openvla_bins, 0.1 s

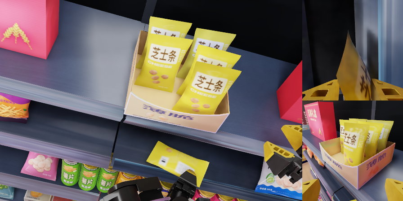R 281 83 752, -66 -67 34, 72 -41 56, 69. L 121 243 1098, 41 -61 68, -27 63 73, 31. Camera 984, 24 -60 -76

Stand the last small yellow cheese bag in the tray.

128 128 128 128 128 128 190 129 127 128 128 128 128 83
